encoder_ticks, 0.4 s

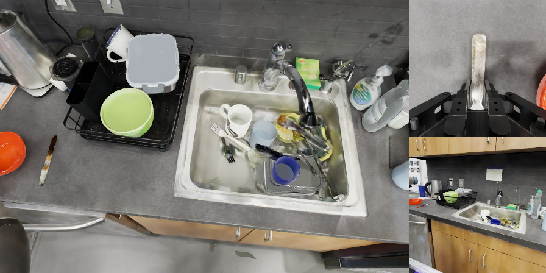R joints -137 -27 31 -105 -99 45, 606 692 26, 24 2 -97, -5 -100 -3, 18. Camera 285 -57 753, 45 0 -89, 0 -100 0
486,1741,2401,850,927,2561,18

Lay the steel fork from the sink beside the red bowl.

487,1743,2402,850,926,2562,0
